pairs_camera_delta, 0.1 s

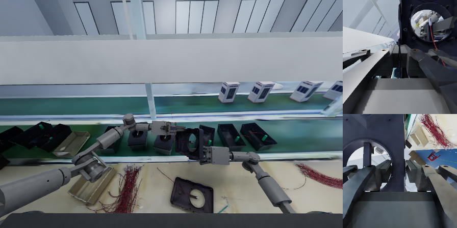R 115 228 627, -100 -3 4, -4 99 -16, 31. L 76 96 708, 100 2 -9, -4 99 -16, 3. Base. Camera 901, -1 -77 -64

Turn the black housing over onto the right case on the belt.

R: position x=+0 y=+0 z=+0 grip=-31 | L: position x=+0 y=+0 z=+0 grip=-3 | base forward=+0 left=+0 turn_left=+0.0
